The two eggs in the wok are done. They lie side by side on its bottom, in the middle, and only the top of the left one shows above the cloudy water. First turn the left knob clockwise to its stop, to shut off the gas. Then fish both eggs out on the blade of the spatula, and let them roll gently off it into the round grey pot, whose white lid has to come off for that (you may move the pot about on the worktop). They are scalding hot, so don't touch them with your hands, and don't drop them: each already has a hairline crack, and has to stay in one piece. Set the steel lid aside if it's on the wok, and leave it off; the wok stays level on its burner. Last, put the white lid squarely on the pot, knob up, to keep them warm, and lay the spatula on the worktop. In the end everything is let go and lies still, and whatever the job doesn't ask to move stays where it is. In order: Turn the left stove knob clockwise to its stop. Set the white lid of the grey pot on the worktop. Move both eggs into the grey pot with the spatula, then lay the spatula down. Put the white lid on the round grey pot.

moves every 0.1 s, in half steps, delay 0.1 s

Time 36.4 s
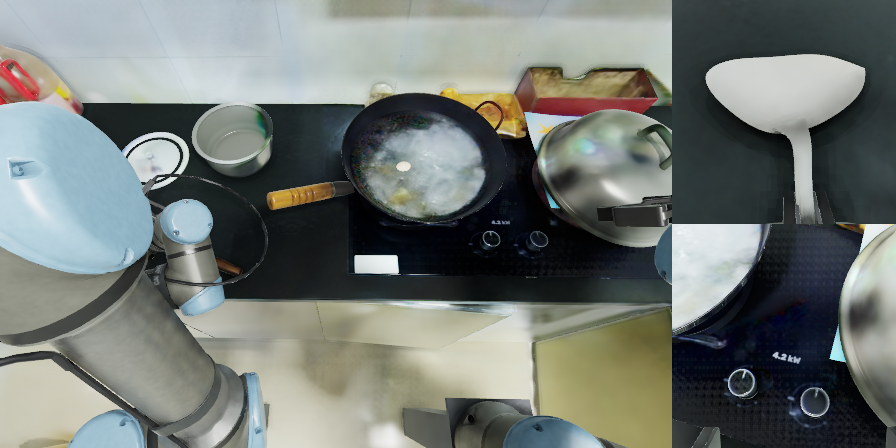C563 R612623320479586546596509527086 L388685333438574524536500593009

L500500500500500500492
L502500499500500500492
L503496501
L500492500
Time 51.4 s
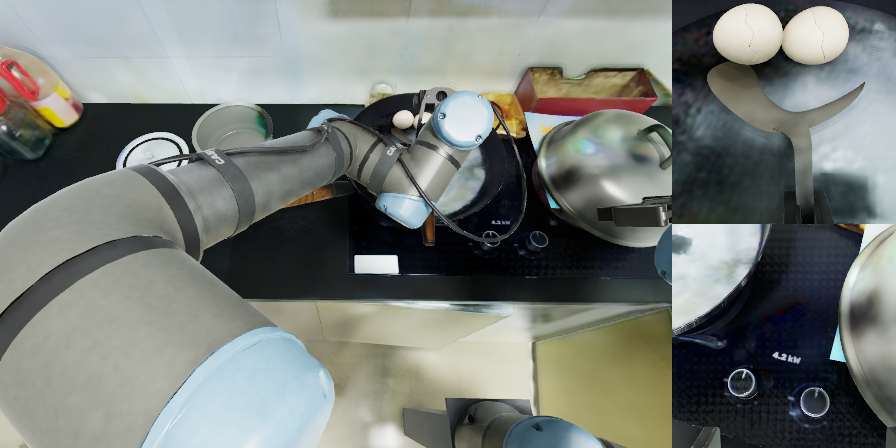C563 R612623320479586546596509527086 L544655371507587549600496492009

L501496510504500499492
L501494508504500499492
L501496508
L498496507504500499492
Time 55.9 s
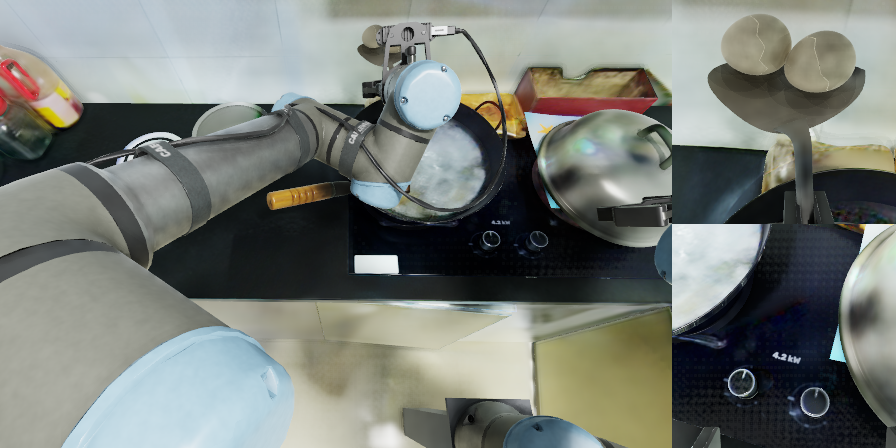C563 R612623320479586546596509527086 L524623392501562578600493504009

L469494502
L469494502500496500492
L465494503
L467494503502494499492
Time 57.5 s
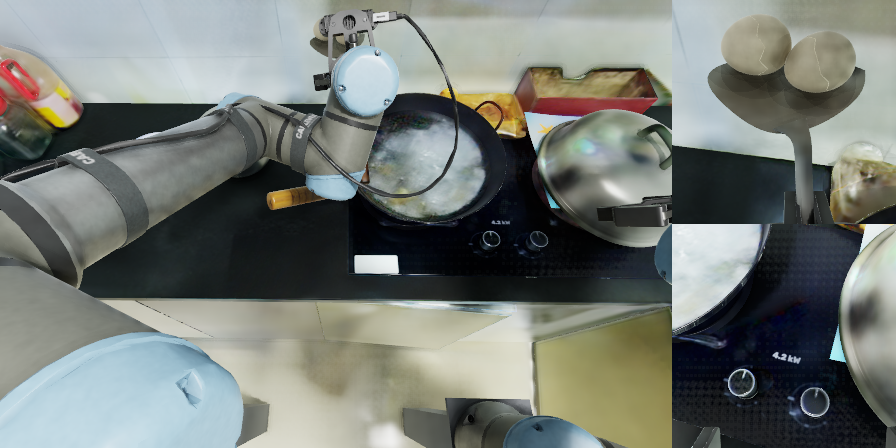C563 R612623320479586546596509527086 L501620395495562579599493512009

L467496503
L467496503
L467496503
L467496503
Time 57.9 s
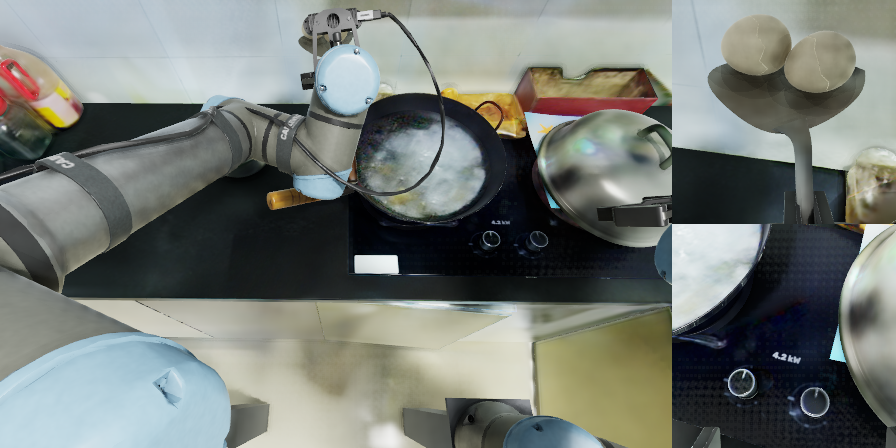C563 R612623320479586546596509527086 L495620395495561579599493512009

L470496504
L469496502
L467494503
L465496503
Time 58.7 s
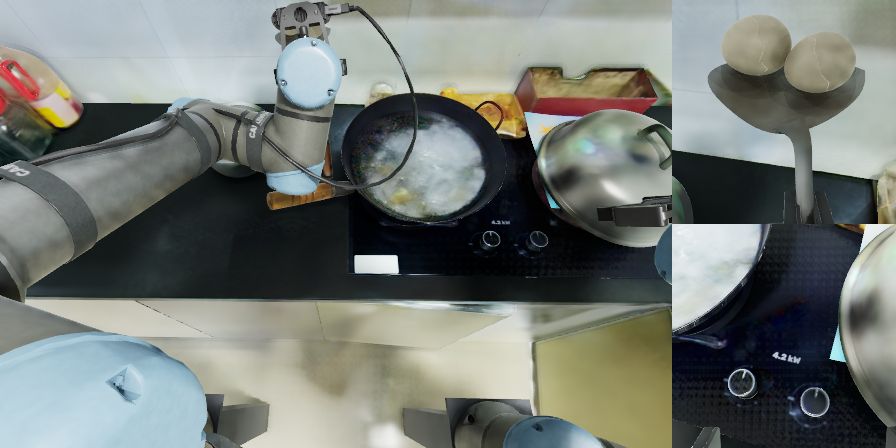C563 R612623320479586546596509527086 L484619397494561579599493513009

L467496503
L469496502
L468496504
L468496504
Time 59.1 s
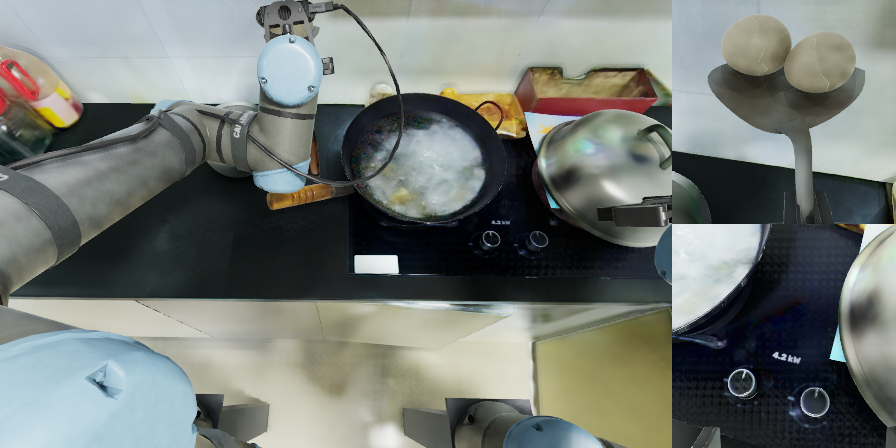C563 R612623320479586546596509527086 L478618397494562579599493513009

L465496503
L467496503
L469496502501498502492
L469496502
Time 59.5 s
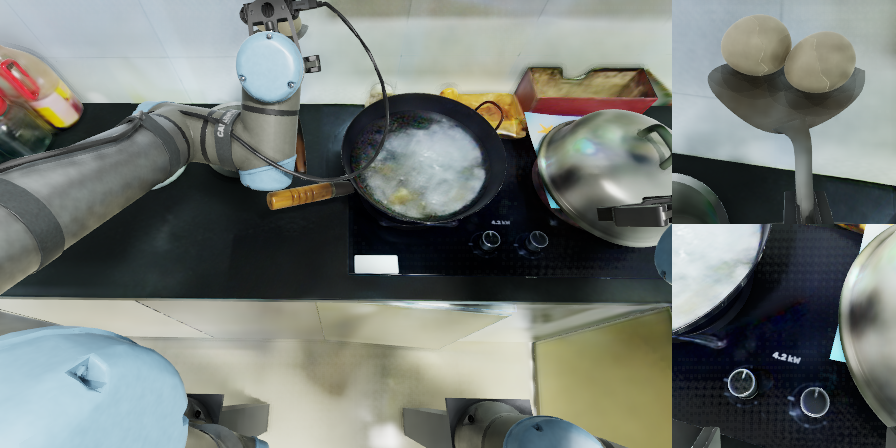C563 R612623320479586546596509527086 L472618398494562579599493513009

L467496503
L465496503
L467496503
L466496501
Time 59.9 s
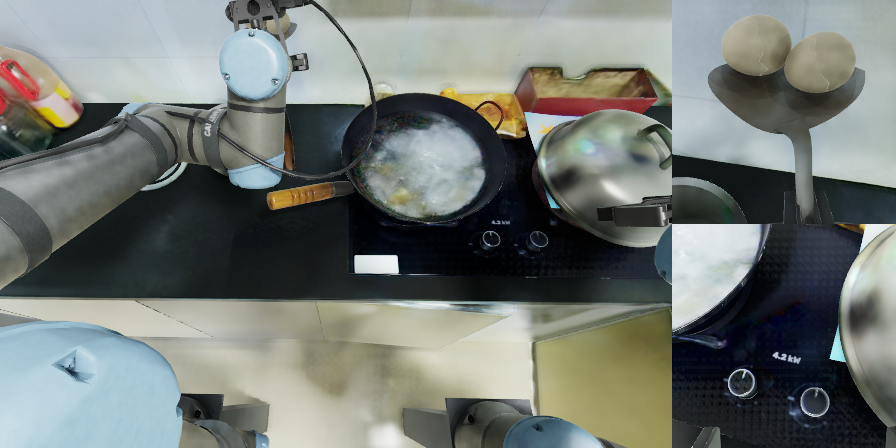C563 R612623320479586546596509527086 L466617399493561579599494514009

L466496501
L469496502
L470498499
L469502496
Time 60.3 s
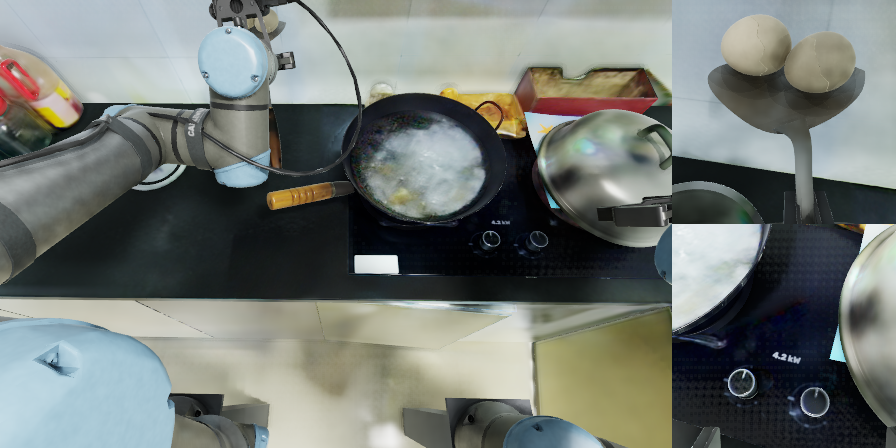C563 R612623320479586546596509527086 L460617399493561579599494514009

L468504494
L468504494
L468502494502498499492
L466504492
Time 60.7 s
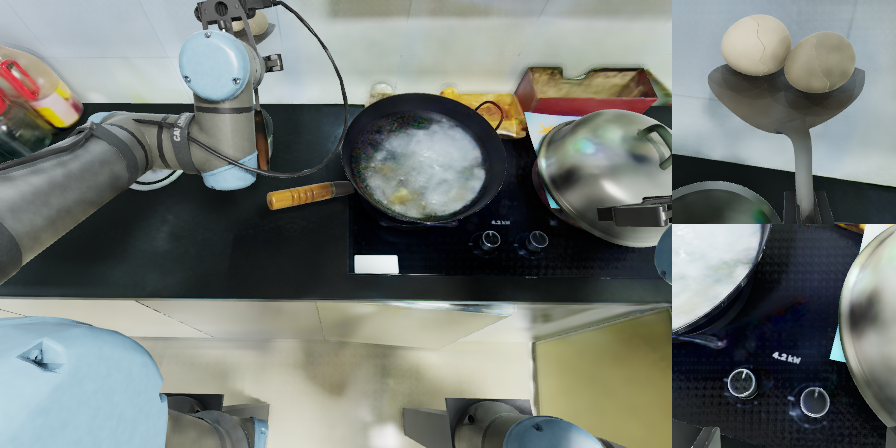C563 R612623320479586546596509527086 L455618398493561579599494514009

L477502495
L480504492
L482506489
L473510484
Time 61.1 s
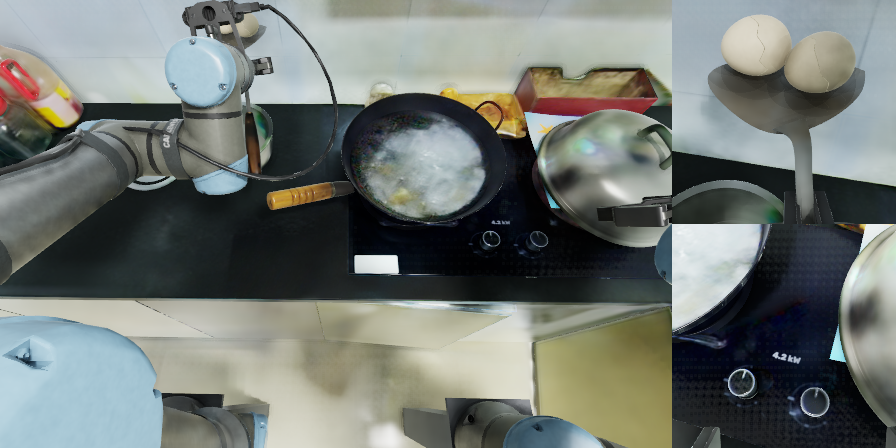C563 R612623320479586546596509527086 L450619397492561579599493515009

L473512484
L473512484
L473512484
L479508488
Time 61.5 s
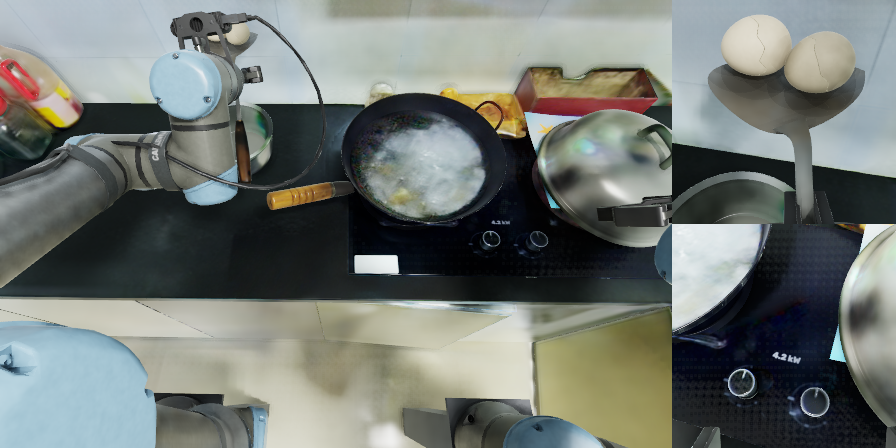C563 R612623320479586546596509527086 L446621394492561579599493515009

L483510487
L483512487
L481518481
L479518482
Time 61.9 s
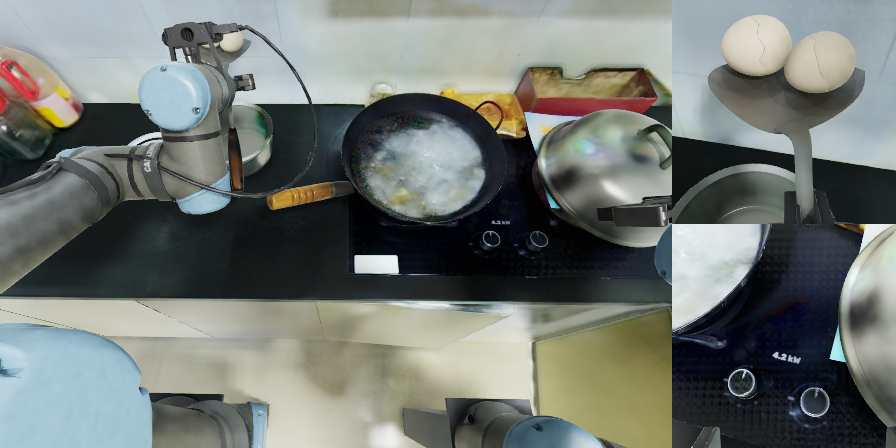C563 R612623320479586546596509527086 L442623392492561579599493515009

L481518481
L479518482
L485514486
L485518488
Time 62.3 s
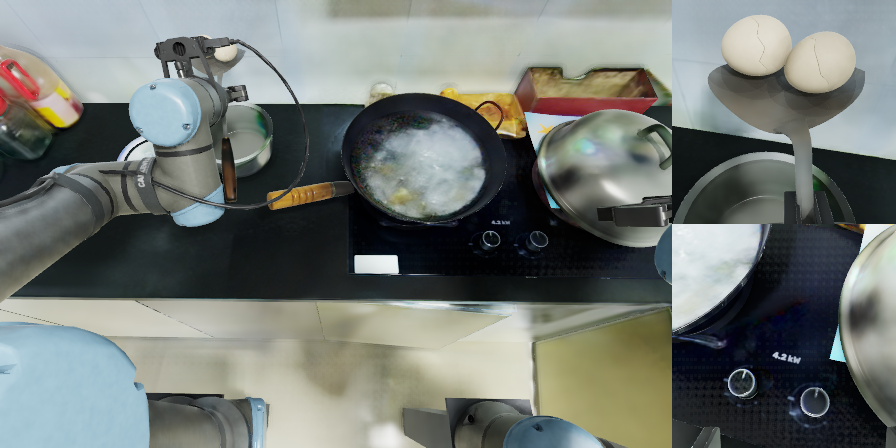C563 R612623320479586546596509527086 L439627388492561579599493515009

L489522491
L488528489
L488530489
L488530489
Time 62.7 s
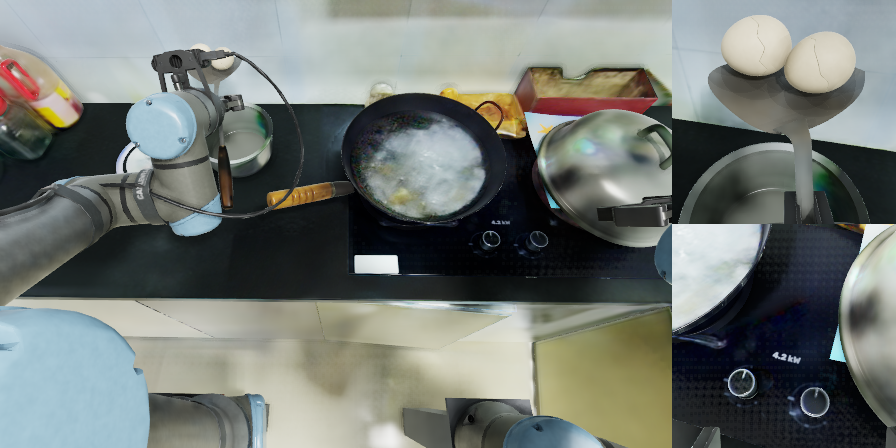C563 R612623320479586546596509527086 L436630387492561579599493515009

L488530489
L492532494
L495534497
L497534499
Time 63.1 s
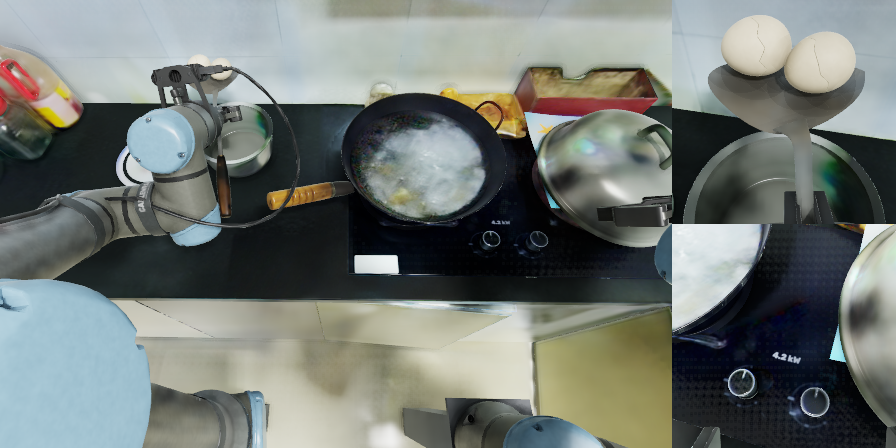C563 R612623320479586546596509527086 L434636385492561579599493515009

L497534499
L497530499
L497528499
L499524498
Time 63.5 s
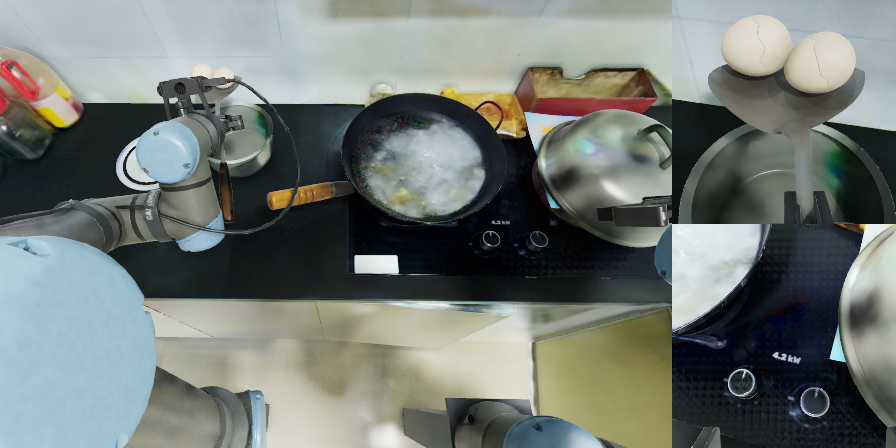C563 R612623320479586546596509527086 L434641385492561579599493515009

L499518498
L500518500
L500516500
L500520500
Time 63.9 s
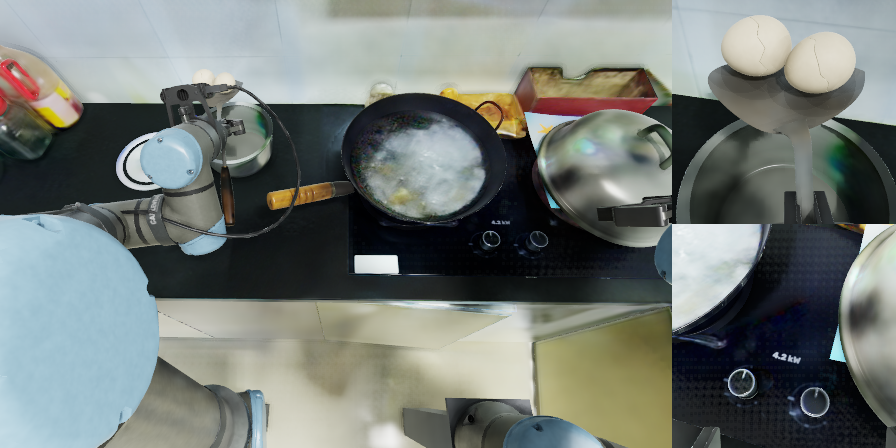C563 R612623320479586546596509527086 L434644385492561579599493515009

L499516498
L499516498
L500514500
L500514500502500499492
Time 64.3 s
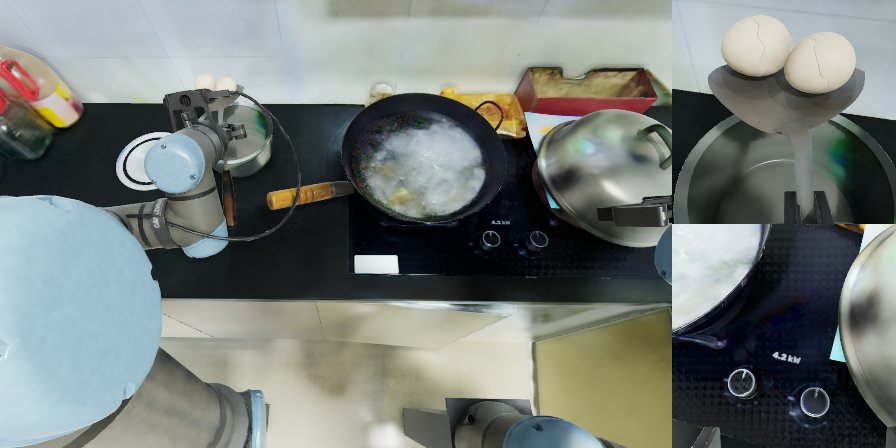C563 R612623320479586546596509527086 L434647385492561579599493515009

L500512500
L500510500
L500510500
L500510500
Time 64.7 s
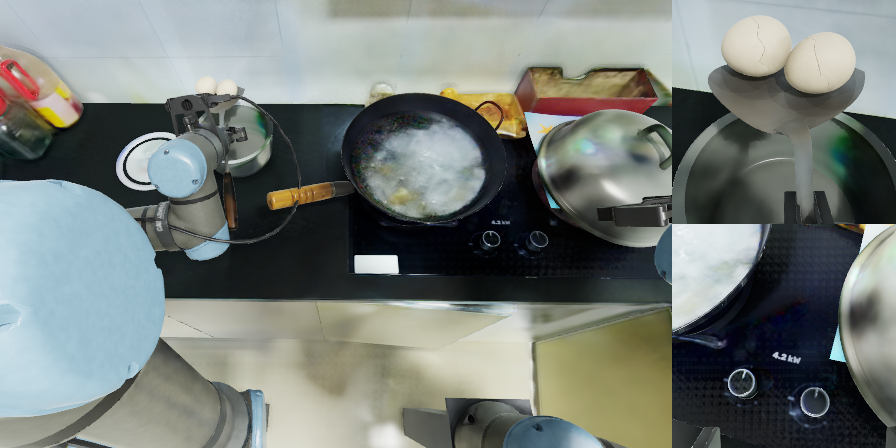C563 R612623320479586546596509527086 L434649385492560580599493515009

L500508500
L500506500
L500506500
L500506500
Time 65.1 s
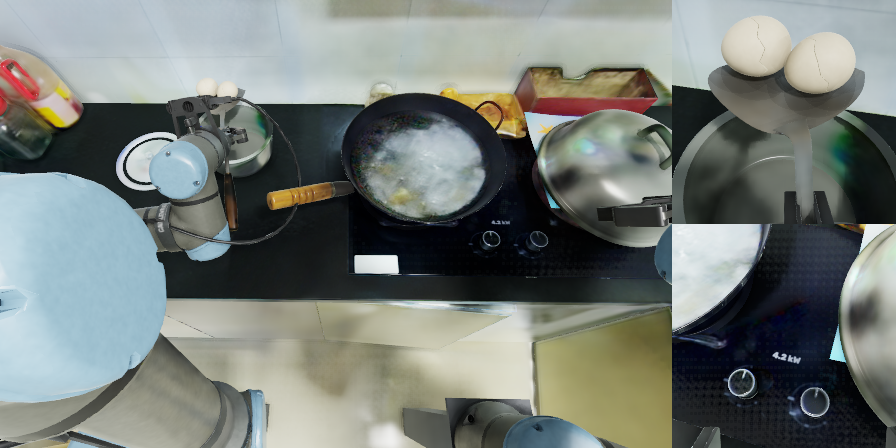C563 R612623320479586546596509527086 L434650385492560580599493515009

L500508500
L499508498
L499508498
L499508498
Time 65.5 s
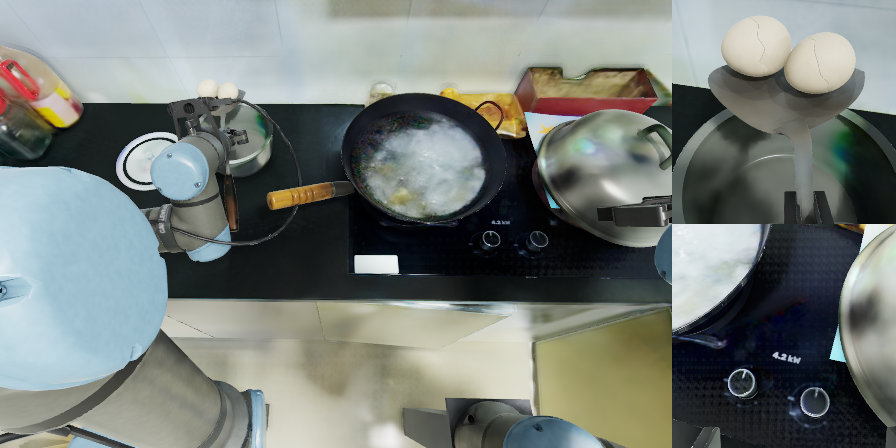C563 R612623320479586546596509527086 L434651385492560580599493515009

L502508499
L502508499
L500506500
L500504500
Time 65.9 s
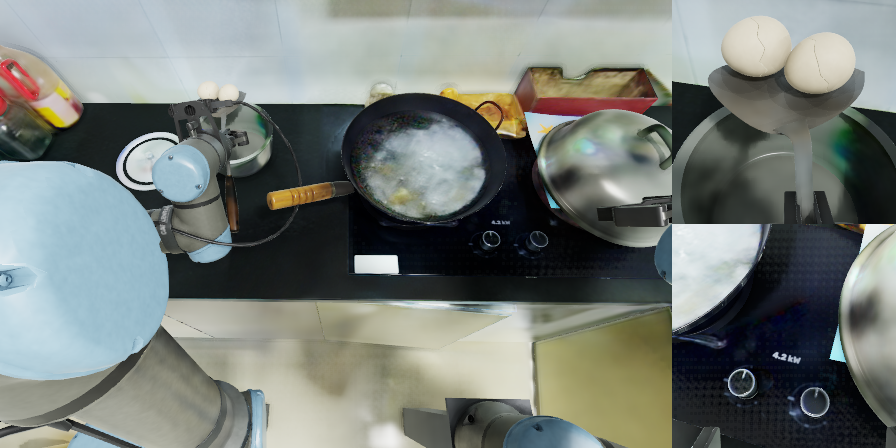C563 R612623320479586546596509527086 L434652385492560580599493515009

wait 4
L500504500
L500506500
L500514500
L500518500
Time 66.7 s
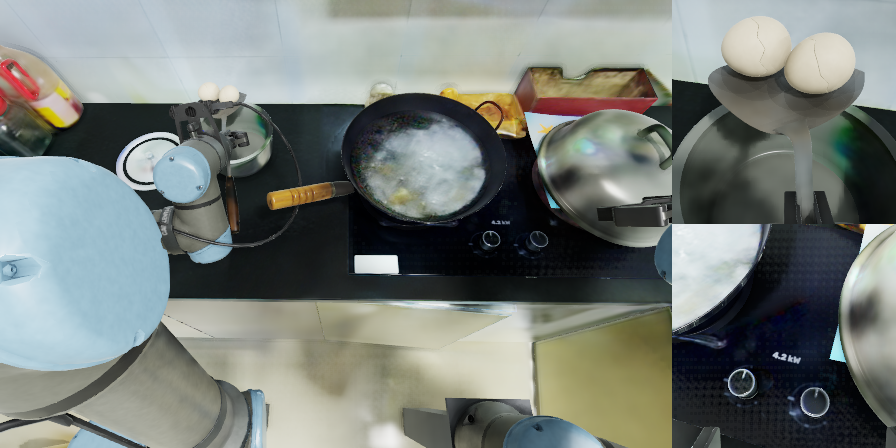C563 R612623320479586546596509527086 L434653385492560580599493515009

L500526500
L500526500499500503492
L500530500
L501528502
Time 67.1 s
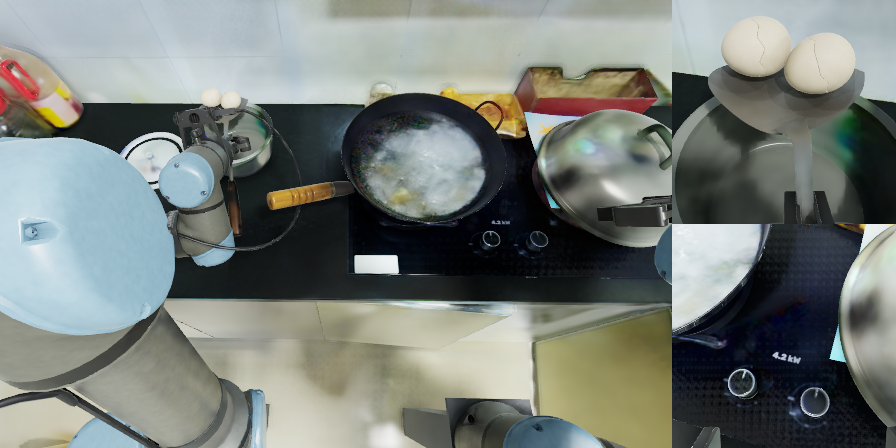C563 R612623320479586546596509527086 L434658385492560579599493515009

L499528503496500499492
L498526501491500499492
L499520503480500496492
L499516503473500494492
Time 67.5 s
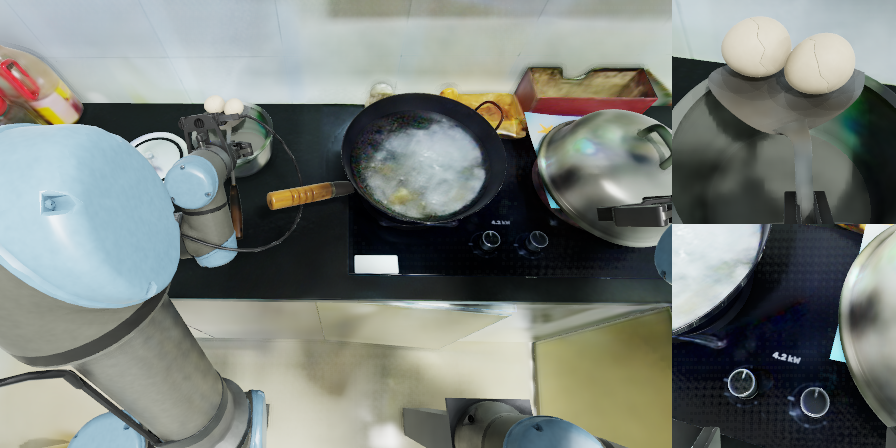C563 R612623320479586546596509527086 L434663385492564577599494515009

L500510506466500492492
L497512505461500492492
L498514507459500491492
L496516506459500491492
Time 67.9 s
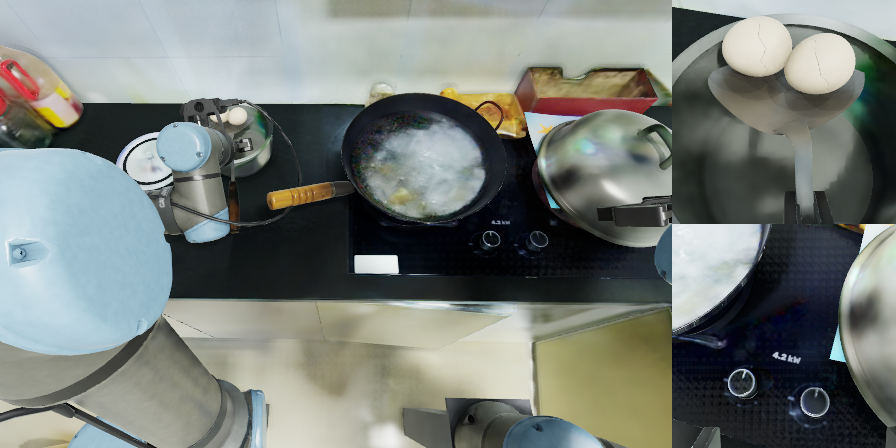C563 R612623320479586546596509527086 L434666386495579561598493517009

L497516505463500491492
L497514505466500492492
L501510502470500493492
L499504498472500492492
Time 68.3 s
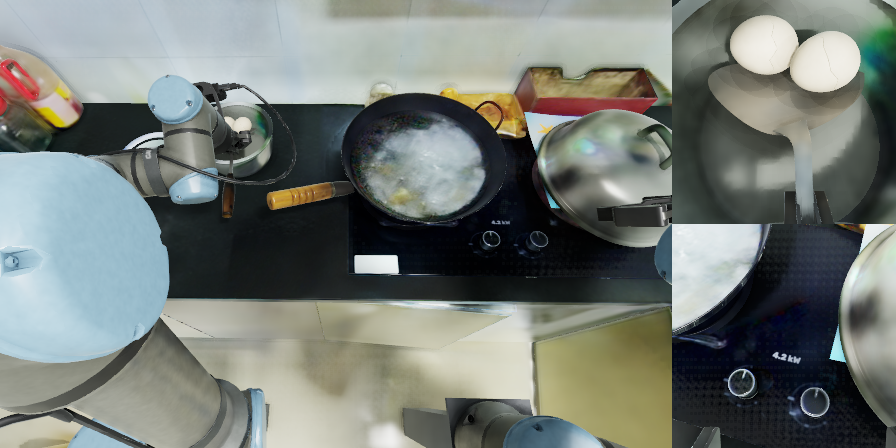C563 R612623320479586546596509527086 L433669386500591540598492519009

L500494494477500493492
L501486491479500494492
L503482489480500496492
L503478489482500496492
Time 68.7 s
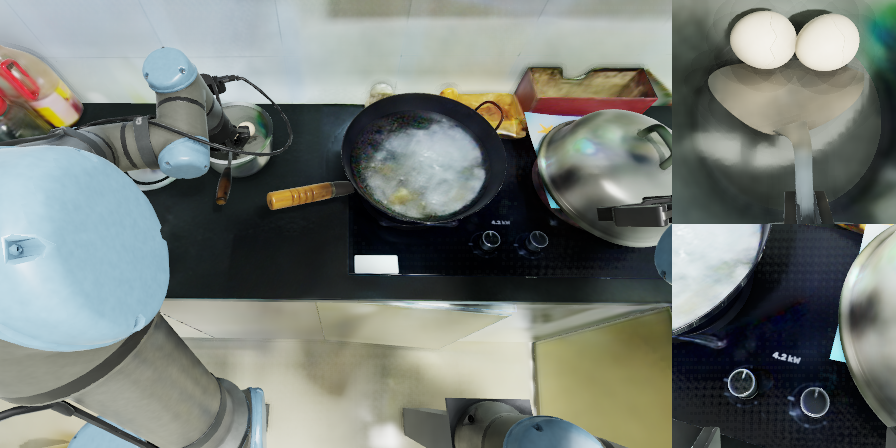C563 R612623320479586546596509527086 L434669385504597526598491520009

L504478486482500496492
L505478484482500496492
L504476482482500496492
L504474482482500496492
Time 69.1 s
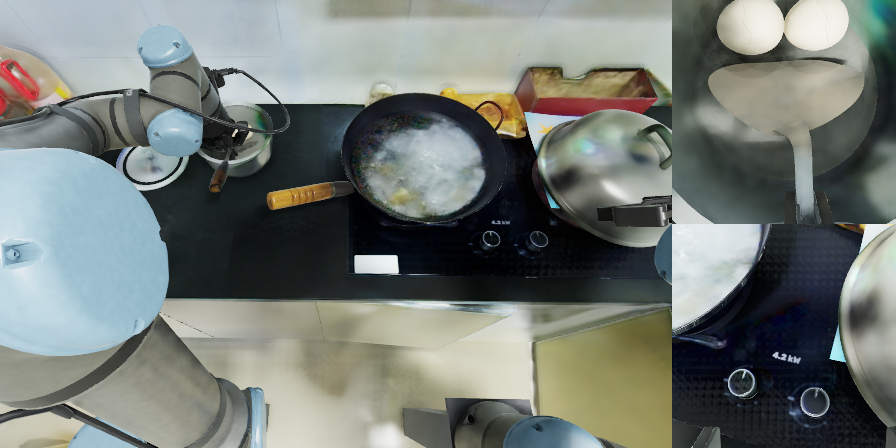C563 R612623320479586546596509527086 L435666382506599514597491521009

L503466484486500496492
L502460487489500497492
L501450489493500498492
L502444493493500498492
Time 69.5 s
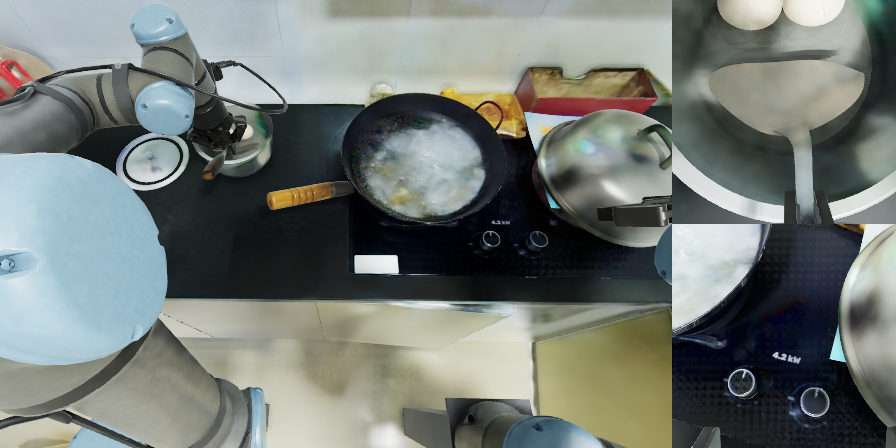C563 R612623320479586546596509527086 L435660379508600505597491522009

L501434491
L503430489500500500492
L504422482507500502492
L504418480511500503492
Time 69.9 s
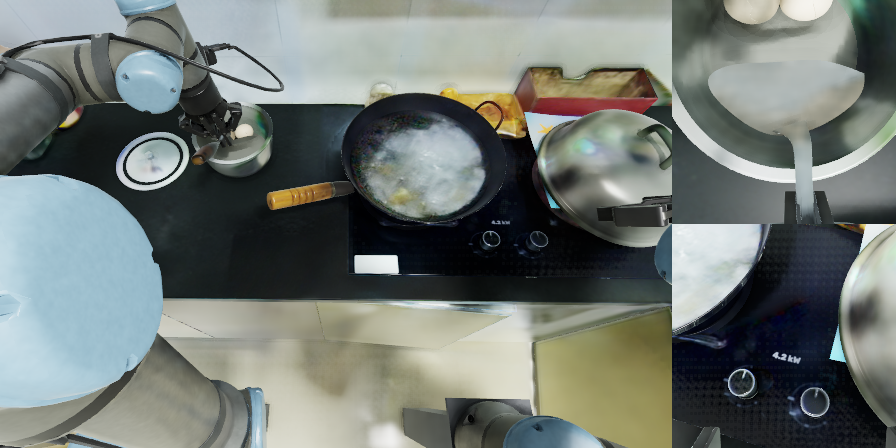C563 R612623320479586546596509527086 L436649377509600503597491522009

L508414466518500504492
L510416454523500505492
L515416436530500507492
L518416427534500508492
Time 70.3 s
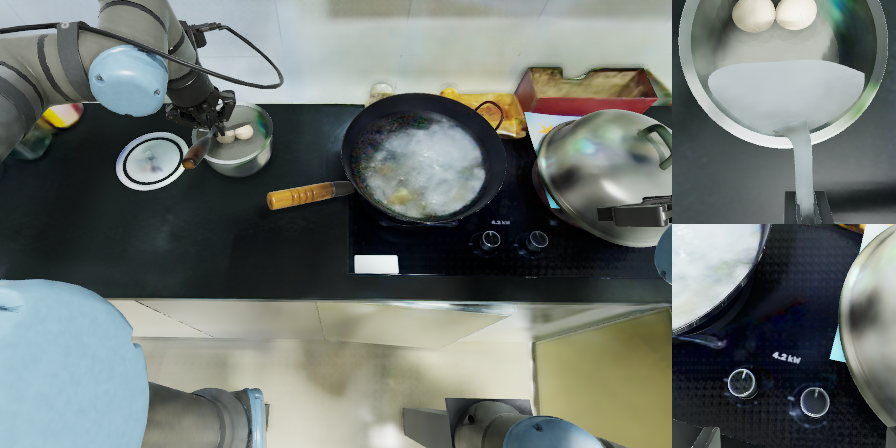C563 R612623320479586546596509527086 L437634370506599515597491521009

L519426424534500508492
L516434429532500508492
L513454449523500505492
L509468463516500505492
